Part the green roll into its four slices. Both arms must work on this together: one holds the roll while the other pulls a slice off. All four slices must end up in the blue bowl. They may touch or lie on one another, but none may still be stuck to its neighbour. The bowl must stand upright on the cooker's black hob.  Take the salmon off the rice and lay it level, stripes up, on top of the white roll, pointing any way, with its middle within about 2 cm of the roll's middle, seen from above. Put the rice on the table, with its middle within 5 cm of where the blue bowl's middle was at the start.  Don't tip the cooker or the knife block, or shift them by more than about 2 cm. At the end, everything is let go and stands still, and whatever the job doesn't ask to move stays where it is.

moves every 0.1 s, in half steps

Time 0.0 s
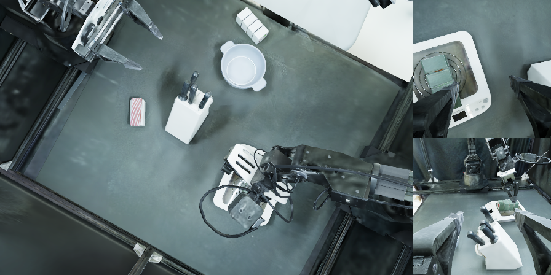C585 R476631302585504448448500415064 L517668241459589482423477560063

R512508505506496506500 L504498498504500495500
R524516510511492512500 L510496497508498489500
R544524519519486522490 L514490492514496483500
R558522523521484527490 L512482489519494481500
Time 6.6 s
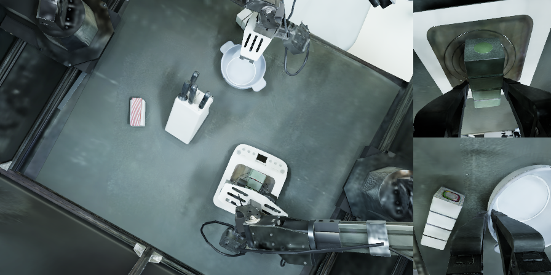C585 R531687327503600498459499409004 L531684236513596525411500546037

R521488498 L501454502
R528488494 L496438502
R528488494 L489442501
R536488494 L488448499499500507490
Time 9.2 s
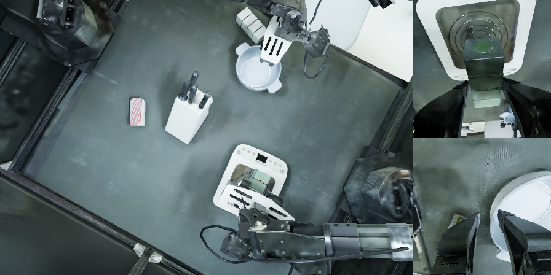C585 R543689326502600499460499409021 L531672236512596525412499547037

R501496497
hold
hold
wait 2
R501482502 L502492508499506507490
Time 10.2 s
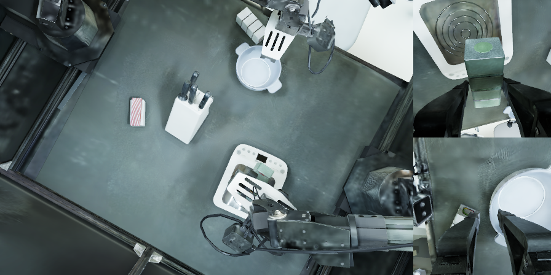C585 R543679326511599503461507408021 L531667241500597524420486558037

R492472498516500462500 L518492554498532530490
R490486498515502460506 L518496554499532528490
R488490499514504458506 L517498552499532528490
R488492499511508458508 L517502552497534529490
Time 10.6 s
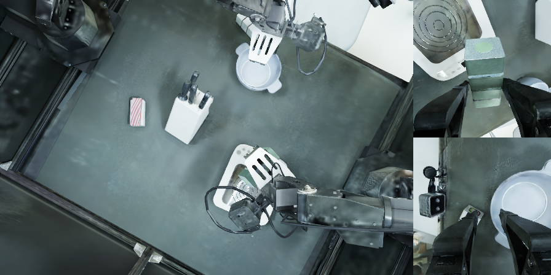C585 R543674326536593511465524409027 L533664250485596524437472572037

R487492500509512457505 L517502552497534529490
R486492499502514458507 L517502552497532529490
R484494500496516459505 L515502553497532529490
R481498499491518462508 L514504551498532530490
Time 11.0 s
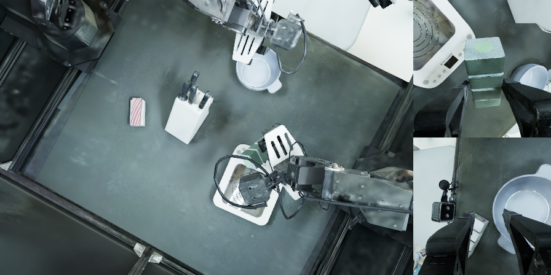C585 R541670325558581508466533412035 L535663258473593526456464582037

R478498498489520463506 L515506553498532530490
R478498501486520465509 L515506553497532529490
R478500505482520467506 L513506554497532529490
R475504504478520471508 L513506554498532530490
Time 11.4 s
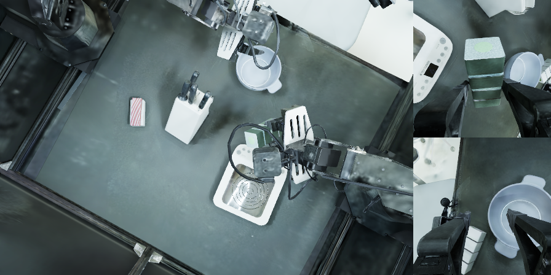C585 R538666323578562490462533413046 L536661269459585533484458589037

R474506503473520476506 L511506555498530530490
R474508498471522479508 L511508555496530531490
R472512495470524482505 L511508555496530531490
R475516491467526486505 L511510555497530533490
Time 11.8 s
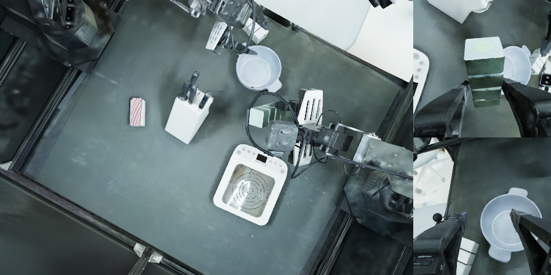C585 R535663321583547471456525414054 L538659278450577539506458590037

R478518489466526491500 L511510553497528533490
R486528487465528498500 L511510555496526534490
R491536487466530505500 L511510555496526534490
R499536489472526506500 L511510558495526537490
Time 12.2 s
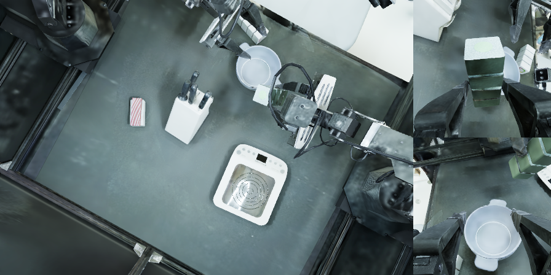C585 R532662317577532446440508420057 L539657289440563549533464587037

R507528492475524504500 L508516557494524535490
R505526497484514504500 L506518558494522535490
R505524504493504504500 L506520558493522538490
R504524507 L505522556493518538490
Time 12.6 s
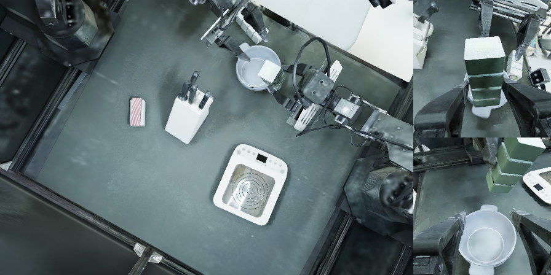C585 R533663315572527436433502425057 L540656298434550556550473582037

R503524510 L502522551494516535490
R503524510498498505500 L503526535494510523490
R502524508498498505500 L501524527493508520490
R505518509 L500526525493508520490
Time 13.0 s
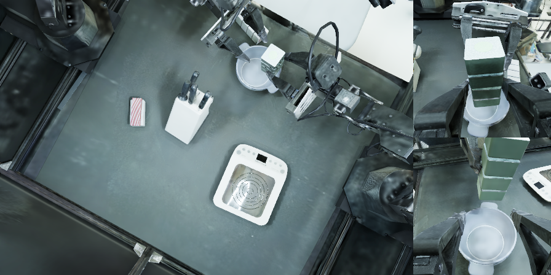C585 R533665316572528437434501425057 L539656307430537561560486579037

R504510507 L500524525493506517490
R502504504 L500524521494506514490
L500524513494504510490
L498520513494502510490
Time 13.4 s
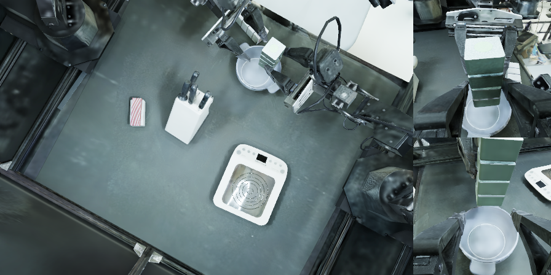C585 R533666316572529437434500425057 L538657310428532562563493577037

L494518514495502512490
L493518517497502511490
L493518517497502511490
L496516514496502509490
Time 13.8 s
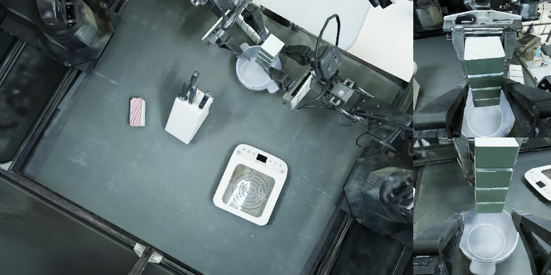C585 R533666316572529437434500425057 L537658312427528562564497577037

L499514507496502505490
L499512503
L499514503
L499514503
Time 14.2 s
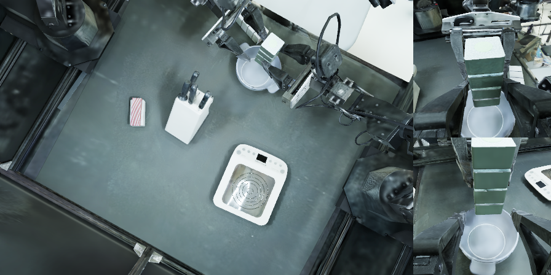C585 R533666316572529437434500425057 L537658313426527562564498577037

L499514503
L500512500
L500506500
hold
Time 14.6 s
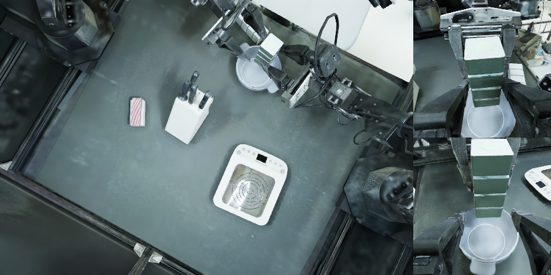C585 R533666316572529437434500425057 L537660313427528562564499577037

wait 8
R509502495
R515506485
R523506479
R523506472
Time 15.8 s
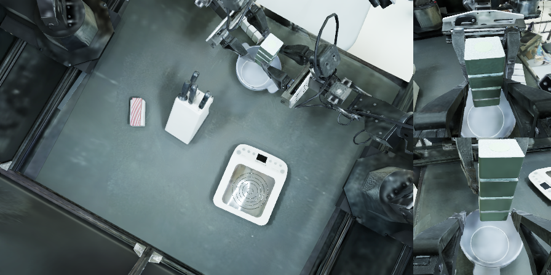C585 R536666316573529438435500424057 L537660313427528562564499577037

R522506470
R519506472
R511502478
R504502486
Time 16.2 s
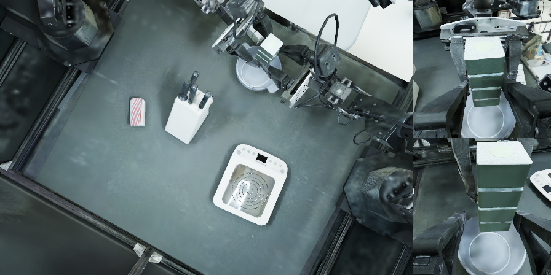C585 R539667313573529438435500424057 L537660313427528562564499577037

R502500490
R500500491
R500498491500502500466
R500498491500502500466
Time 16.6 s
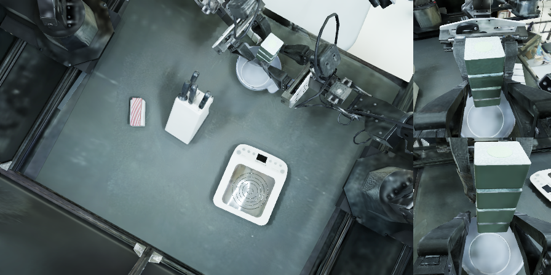C585 R539667312573529437435500424041 L537660313427528562565499576037

R498500492500502500479
R501498497500500500486
R501498497500500500486
R500498496499500498486
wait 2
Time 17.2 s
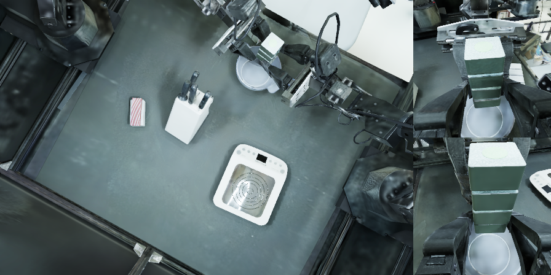C585 R539667312573529438435500424038 L538660313427528562565499576037

R499506498
R497514499
R497520499
R497526499
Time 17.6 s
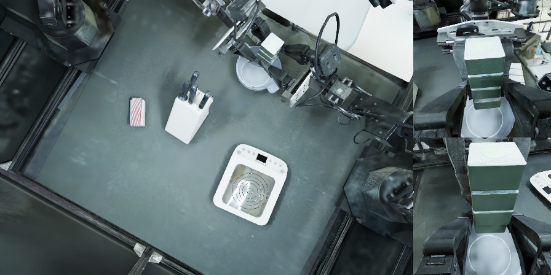C585 R540668311573527437435501424038 L538660313427528562565499576037

R498534501505496509490 L512500489
R498540501508492514490 L523498479
R499552503514488522490 L540494465
R502558508516482530490 L555486459
